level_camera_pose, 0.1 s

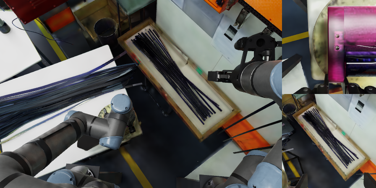R 248 559 274, 1 88 47, 100 2 -5, 88. L -95 977 224, 1 100 0, -38 1 93, 23. Camera 1072, -4 93 36, 100 4 0
R562640319501588547600502495088 L476744306501600500462501593023

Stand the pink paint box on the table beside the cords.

L476744307501600500463500593000
